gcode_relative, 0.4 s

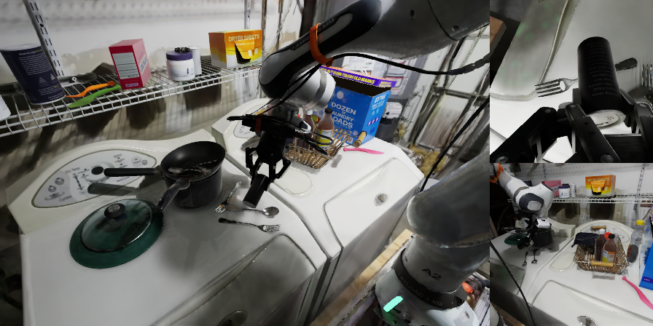R 391 175 120, -21 46 -86, 91 41 0, 40. Camera 13 526 557, 64 -50 -58, -60 -80 3

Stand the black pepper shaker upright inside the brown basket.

G91 G1 X15.2 Y-51.0 Z18.4 A-8.2 B-4.2 C3.7 S0.8
